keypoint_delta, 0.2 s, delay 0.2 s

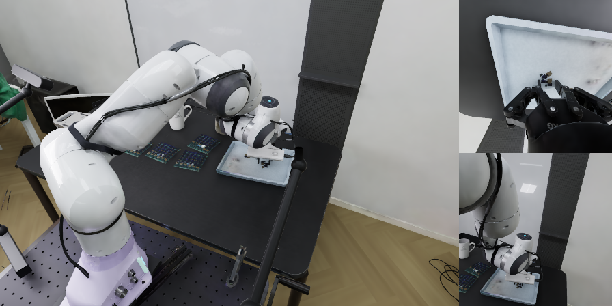R 134 845 983, 4 97 24, -98 -1 20, 41. Camera 862, -1 63 78, 100 1 0

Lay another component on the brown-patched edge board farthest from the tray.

R501501501508500500499501503
